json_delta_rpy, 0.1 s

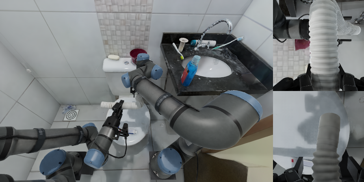R 415 -153 607, -27 5 -96, -4 -100 -4, 73. L 271 -44 734, 94 -29 -15, -15 0 -99, 41. Camera -76 -115 1300, 62 -2 -78, -1 -100 2

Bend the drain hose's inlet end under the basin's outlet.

{"right": {"position": {"x": 2.5, "y": -0.4, "z": 8.9}}, "left": {"grip": 0.00}}
